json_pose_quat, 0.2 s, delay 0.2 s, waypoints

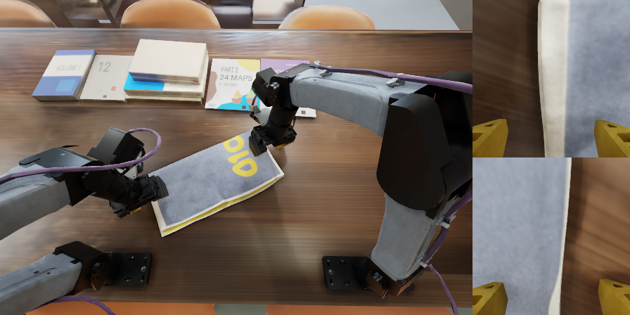R 323 -88 17, -12 11 -99, 42 -89 -15, 61. L 162 233 28, 2 -12 -99, 44 -89 12, 61. Camera 54 1 554, 41 1 -91, 1 -100 0
{"right": {"position": [0.323, -0.088, 0.017], "rotation": [0.065, -0.972, -0.221, 0.047], "gripper": 0.061}, "left": {"position": [0.162, 0.233, 0.028], "rotation": [0.062, 0.972, 0.225, -0.006], "gripper": 0.061}}

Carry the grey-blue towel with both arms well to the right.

{"right": {"rotation": [0.067, -0.972, -0.222, 0.041], "gripper": 0.060}, "left": {"position": [0.160, 0.231, 0.026], "rotation": [0.064, 0.972, 0.226, -0.001], "gripper": 0.060}}
